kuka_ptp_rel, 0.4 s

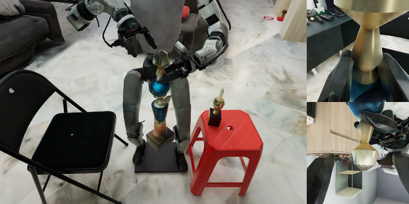R joints -29 -57 14 -50 -69 -58 49, 251 -41 515, 65 54 -53, -64 77 -1, 68. L joints -17 34 -25 -2 -29 10 -43, 296 10 437, 34 -91 -22, -94 -35 0, 29. Camera 803 -11 798, -73 -1 -68, 0 100 -1

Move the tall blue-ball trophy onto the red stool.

R: PTP_REL {A1 0.75, A2 -0.39, A3 -2.08, A4 -0.51, A5 1.21, A6 -0.16, A7 0.10}
R: GRIP(68.2)
L: PTP_REL {A1 0.00, A2 0.00, A3 0.00, A4 0.00, A5 -0.08, A6 -0.05, A7 0.00}
L: GRIP(0.0)
